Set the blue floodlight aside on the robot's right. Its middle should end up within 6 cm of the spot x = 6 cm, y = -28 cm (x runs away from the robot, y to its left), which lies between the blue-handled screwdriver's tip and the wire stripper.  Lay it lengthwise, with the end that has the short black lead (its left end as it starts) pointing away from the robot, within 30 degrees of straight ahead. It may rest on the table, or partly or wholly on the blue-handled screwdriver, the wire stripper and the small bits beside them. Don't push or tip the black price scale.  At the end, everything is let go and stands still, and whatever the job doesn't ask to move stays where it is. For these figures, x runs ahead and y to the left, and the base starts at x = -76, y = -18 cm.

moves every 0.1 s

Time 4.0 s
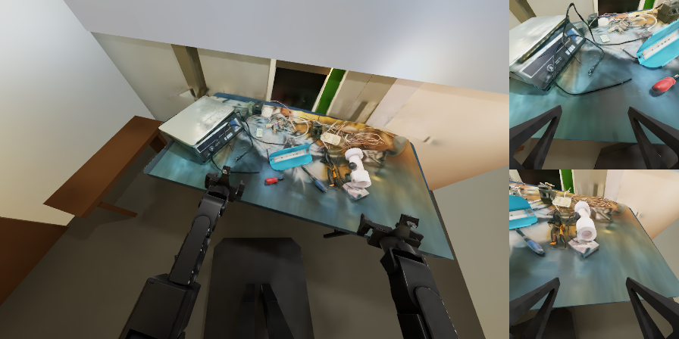C561 R610630272535553577593485467100e579584162 L475634315513556582595517473099e439607203

R507500478501503500500 L514494490502502500500 B520500517
R504500486 L511494494 B515500512
R502501494 L507494498 B510500507
L504494501 B506500503
R502499500 L504494501
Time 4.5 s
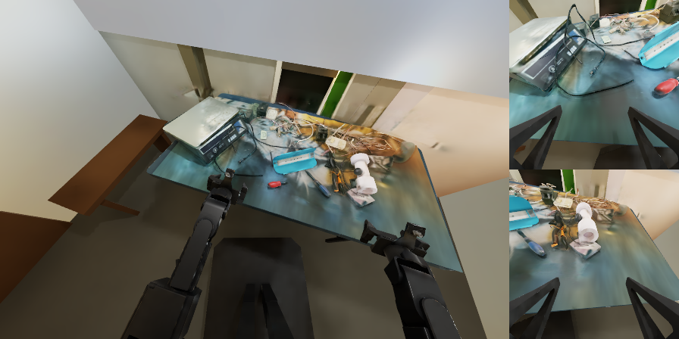C560 R610629272536552577593485466100e578581163 L476632316514555582594518472099e439606204

R502499500 L504496500
L502498500
R497497506499497500500
R493495512498492499500
R487490524497485496495
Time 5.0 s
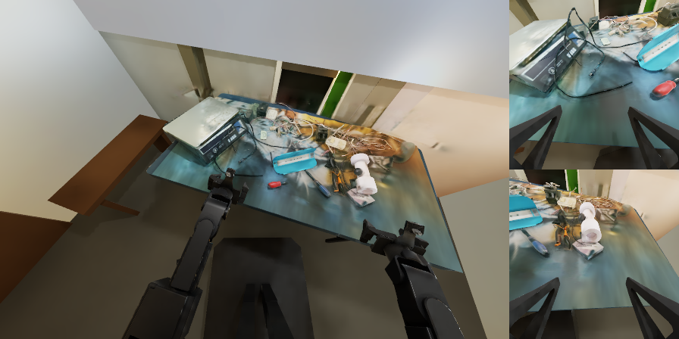C560 R608629274532555578595484472098e581580164 L477632316514554583594517472099e440606204

R482487533496479494495
R476486543496474494494
R474485548496472493500
R473487550496471493494
R473489549495471493495
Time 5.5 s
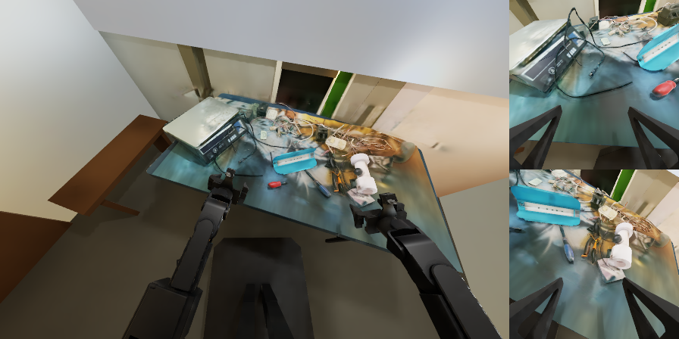C560 R602623290501561579595474519088e609580177 L484631314515554583594517471099e446606203

R474492547494472493493
R476496546494472492500
R477499545494473492494
R479501545493473493500
R480502545493473493494
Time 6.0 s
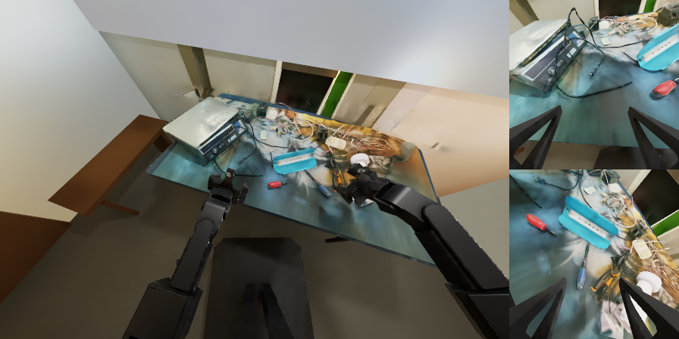C560 R586620311470570564568469566077e628578209 L484631314515554583594517471099e446606203

R483503546493474491500
R483505545493475492494
R483506546493475492500
R485509545492475492494
R484509547492476492500
